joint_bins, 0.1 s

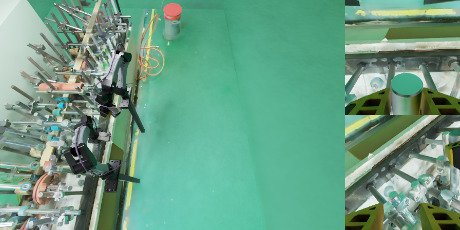R joints 73 47 28 -33 4 -82, 81 -86 976, 24 56 -79, 35 71 61, 31. L joints -65 91 58 -58 -1 116, 115 76 936, 2 2 -100, 1 100 2, 24. Camera -406 389 2034, 1 -42 -91, -100 -2 0

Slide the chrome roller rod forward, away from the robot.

128 128 128 128 128 128 83 128 128 128 127 129 128 0
